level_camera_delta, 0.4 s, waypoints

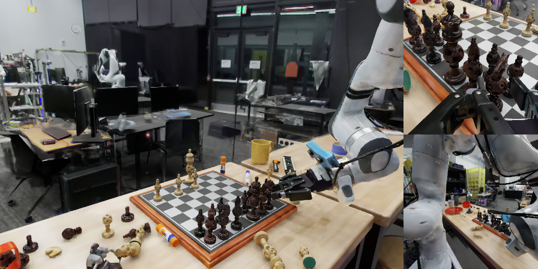R 223 340 682, -94 33 2, 2 0 100, 33. Camera 412, 1 24 97, 100 -3 0

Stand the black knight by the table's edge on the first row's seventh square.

R543423499500499499505
